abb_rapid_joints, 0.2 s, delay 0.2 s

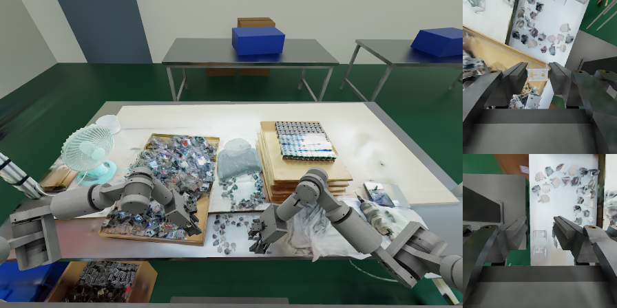R joints 124 -86 -113 -90 38 98 -40, 408 -83 88, 0 33 -94, 100 1 1, 43. L joints 52 77 -34 -101 -41 84 -12, 456 131 107, 6 -30 -95, -94 -34 5, 34. Torso joints 11. Base. Camera 105 2 851, 71 0 -71, 0 -100 1
T_ROB_R: MoveAbsJ [123.8,-85.7,-113.2,-90.1,38.0,97.9,-39.5], vmax, fine, tool0;
T_ROB_R: g_MoveTo 43.5;
T_ROB_L: MoveAbsJ [52.0,77.4,-33.9,-101.3,-40.9,83.9,-12.0], vmax, fine, tool0;
T_ROB_L: g_MoveTo 34.0;
Set_torso [10.7];
Set_base [0.0,0.0,0.0];

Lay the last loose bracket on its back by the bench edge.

T_ROB_R: MoveAbsJ [116.6,-81.8,-107.9,-92.2,47.3,87.2,-46.6], vmax, fine, tool0;
T_ROB_R: g_MoveTo 44.2;
T_ROB_L: MoveAbsJ [60.1,73.9,-39.1,-105.7,-39.5,72.3,-3.8], vmax, fine, tool0;
T_ROB_L: g_MoveTo 28.8;
Set_base [-0.1,0.0,0.0];
